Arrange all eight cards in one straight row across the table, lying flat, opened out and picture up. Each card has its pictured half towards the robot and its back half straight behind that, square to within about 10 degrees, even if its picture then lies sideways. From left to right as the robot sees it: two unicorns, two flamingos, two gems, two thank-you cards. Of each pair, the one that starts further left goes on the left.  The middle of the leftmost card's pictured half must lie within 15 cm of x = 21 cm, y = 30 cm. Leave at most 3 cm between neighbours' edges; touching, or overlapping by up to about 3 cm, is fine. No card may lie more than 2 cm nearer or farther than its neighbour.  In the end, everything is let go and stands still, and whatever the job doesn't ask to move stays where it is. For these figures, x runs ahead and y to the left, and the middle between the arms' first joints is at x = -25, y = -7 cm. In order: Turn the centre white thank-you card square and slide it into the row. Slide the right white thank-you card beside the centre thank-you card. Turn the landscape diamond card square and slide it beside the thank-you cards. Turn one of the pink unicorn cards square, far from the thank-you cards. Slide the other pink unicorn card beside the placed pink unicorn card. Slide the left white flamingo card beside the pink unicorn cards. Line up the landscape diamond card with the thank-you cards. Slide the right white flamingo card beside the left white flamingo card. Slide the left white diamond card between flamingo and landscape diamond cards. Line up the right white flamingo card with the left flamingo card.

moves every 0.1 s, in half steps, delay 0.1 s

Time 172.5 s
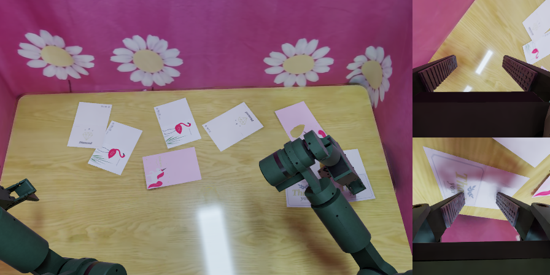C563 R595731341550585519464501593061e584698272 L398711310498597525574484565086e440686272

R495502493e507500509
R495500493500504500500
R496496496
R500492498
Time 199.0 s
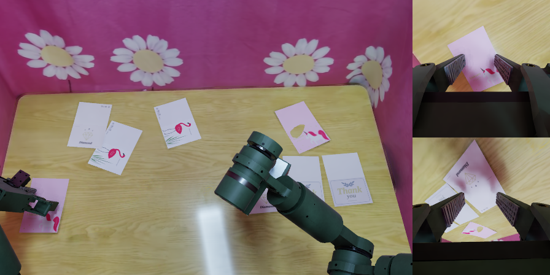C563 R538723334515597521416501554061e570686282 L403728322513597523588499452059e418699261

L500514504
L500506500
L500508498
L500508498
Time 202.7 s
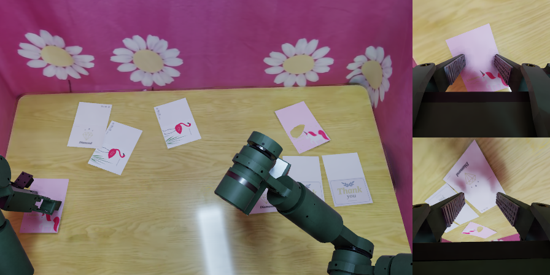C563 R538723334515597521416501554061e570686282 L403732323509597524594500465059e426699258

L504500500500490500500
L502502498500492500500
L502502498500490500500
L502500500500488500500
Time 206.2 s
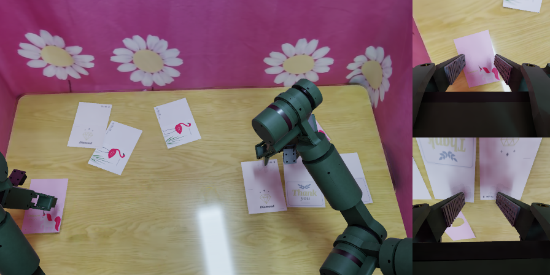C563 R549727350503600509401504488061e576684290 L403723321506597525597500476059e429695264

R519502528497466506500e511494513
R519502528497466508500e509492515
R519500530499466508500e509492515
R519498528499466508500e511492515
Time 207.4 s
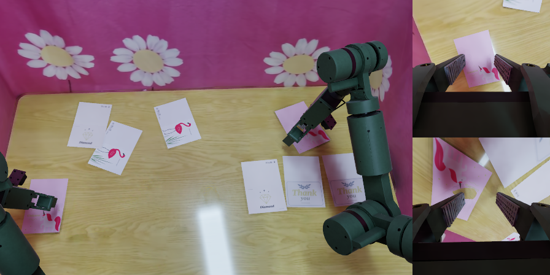C563 R560727368478597506440491421061e582679298 L403723321506597525597500476059e429695264

R512492523509478509500e505492509
R512492521509478507500e505494509
R510492519509478507500e505494509
R508492519509482507500e503494506
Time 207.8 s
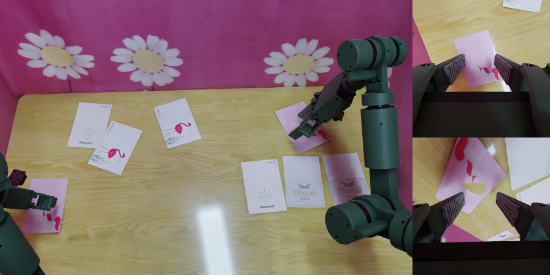C563 R563725373470595508457494410061e584677300 L403723321506597525597500476059e429695264

R507494515509486507500e504496504
R507494513508486505500e504496504
R507496511506488503500e503494506
R505496511506492503500e502498502
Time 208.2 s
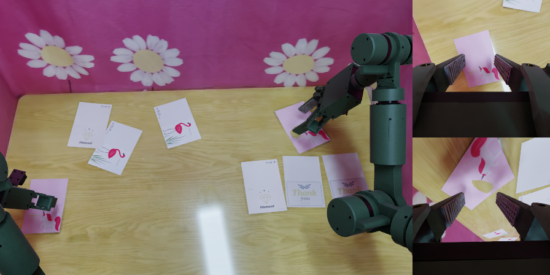C563 R564724376465593510468498405061e584676301 L403723321506597525597500476059e429695264

R503496506504494502500e502498502
R502498504e500498500
Re500500500
hold
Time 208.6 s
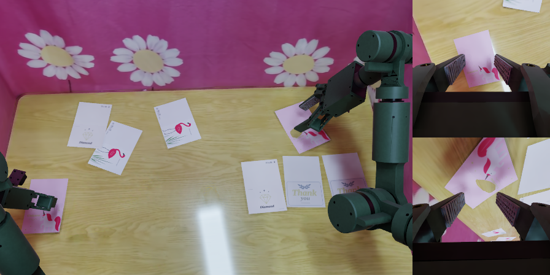C563 R565723377463592511471500404061e585676302 L403723321506597525597500476059e429695264

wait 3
R502508500
R502518498
R502522498
R502522498
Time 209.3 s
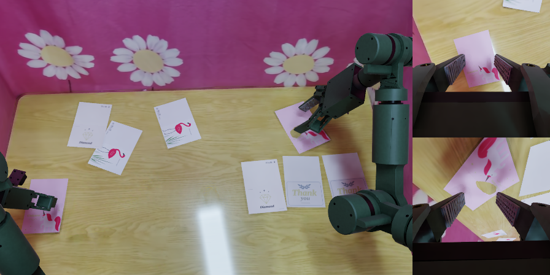C563 R565726377463592511471500404061e585677301 L403723321506597525597500476059e429695264

R502520498
R502520498
R502516498
R502512498
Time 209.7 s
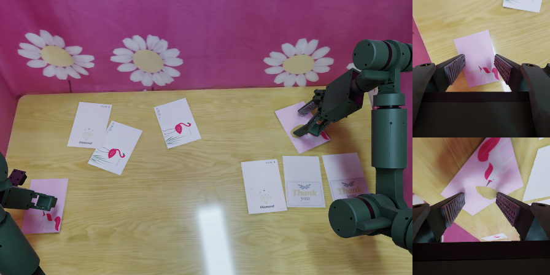C563 R565730377463592511471500404061e586679300 L403723321506597525597500476059e429695264

R500508500
R500504500
R496502500502504500500
R492502501502508500500
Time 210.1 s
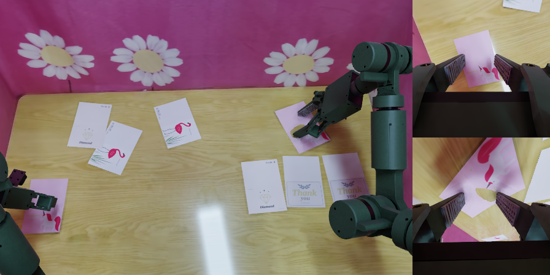C563 R565731377463592512470500404061e585679299 L403723321506597525597500476059e429695264

R484502502500514500500
R477500506500520500500
R473500506500520500500e485508485
R472500503500520500500e489510485
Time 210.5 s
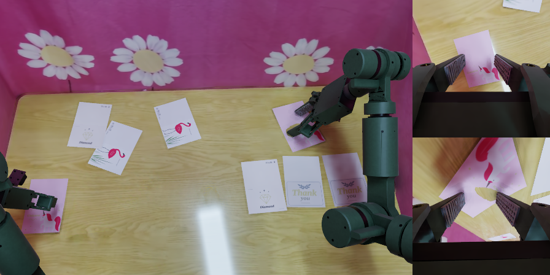C563 R562731378465592516461501408061e582680296 L403723321506597525597500476059e429695264

R474502502500520500500
R476502504498520500500
R474500504498522500500
R474500502500522500500e494510483
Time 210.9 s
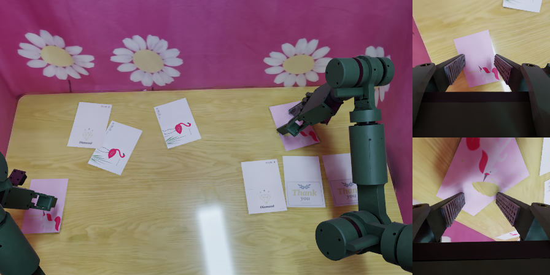C563 R556731379469592522444501417061e578681292 L403723321506597525597500476059e429695264

R474500500500520500500e502516484
R476502502500520500500
R474502502500520500500
R474502500500520500500
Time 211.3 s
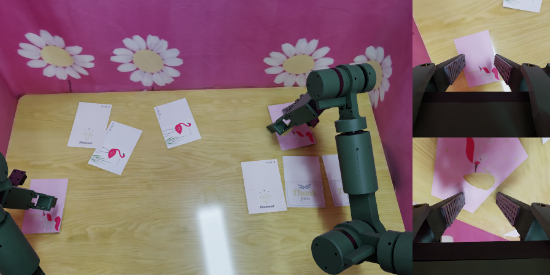C563 R551731380473592527431501428061e575683289 L403723321506597525597500476059e429695264

R474500500500520502500e507512491
R474500500500520500500e516516496
R478502500500520498500
R474502500500520500500
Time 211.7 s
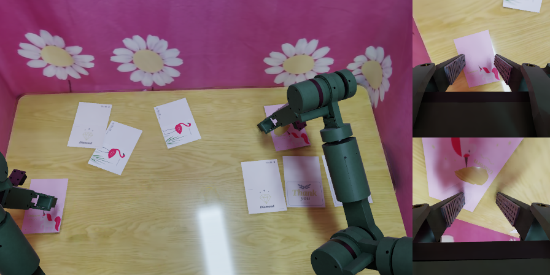C563 R545731380477592531420501440061e574684287 L403723321506597525597500476059e429695264

R474502500500520500500e504504498
R474500498500520500500e512508505
R478502498500520500500
R474502498500520500500
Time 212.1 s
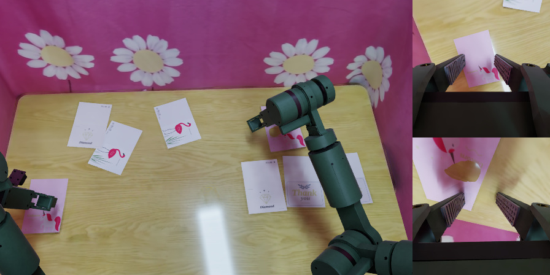C563 R540731380483592535411501454061e573684286 L403723321506597525597500476059e429695264

R474500496500520500500e503498506
R474500496500518500500e513502513
R478502498500518500500
R476500496500518500500
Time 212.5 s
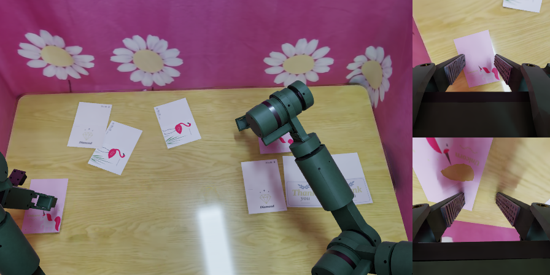C563 R534731380488592537405501468061e572684286 L403723321506597525597500476059e429695264

R474500494500518500500e501492512
R472500493500516500500e510494519
R478500494500514498500
R479502490500512500500
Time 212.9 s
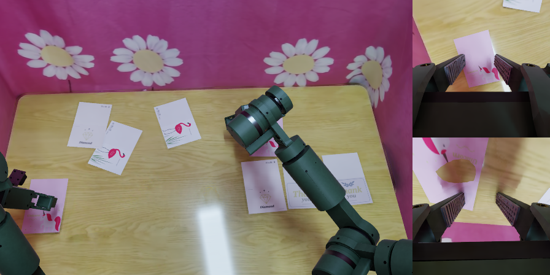C563 R529731379493592539402501481061e572682288 L403723321506597525597500476059e429695264

R477502486498510502500e505496511
R477500484498508500500e510496519
R483500486
R481502484500504500500
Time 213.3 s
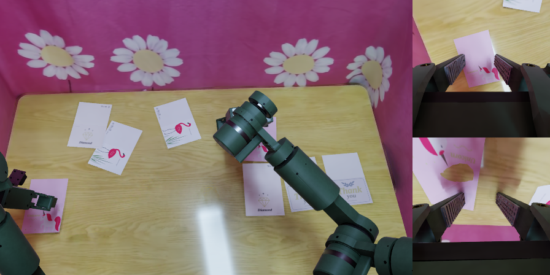C563 R524731376496592538401501488061e571681289 L403723321506597525597500476059e429695264

R482502482
R482500480e515502511
R482502478e520502518
R486500483
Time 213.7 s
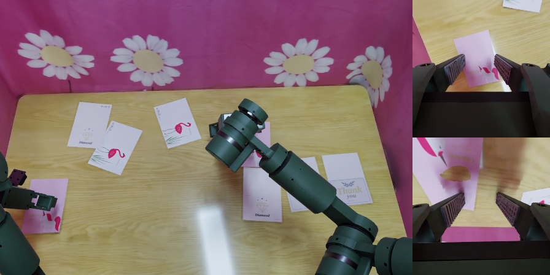C563 R519731372496592538401500489061e571681289 L403723321506597525597500476059e429695264

R484500480
R484502480500498500500
R484502480e513502509
R484500478e517500516
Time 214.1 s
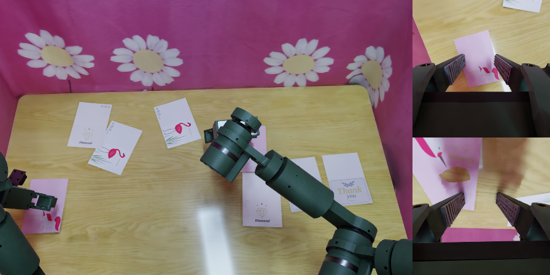C563 R516732368496592539401501488061e571681289 L403723321506597525597500476059e429695264

R486500481500498500500
R484502480
R484502478
R484500478
